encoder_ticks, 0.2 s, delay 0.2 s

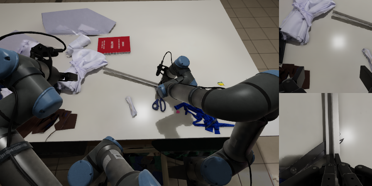R joints -66 -114 -113 -29 103 -44, 580 -126 43, 14 30 -94, 93 -36 2, 4. L joints -45 -54 -110 -85 70 41, 376 364 415, 47 -2 -88, -1 -100 1, 88. Camera -4 41 949, 49 -1 -87, -3 -100 0
1300,751,762,1723,3216,1545,4,1531,1429,796,1078,2848,2509,88

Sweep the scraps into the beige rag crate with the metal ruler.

1274,735,790,1716,3215,1568,0,1531,1429,796,1078,2848,2509,88
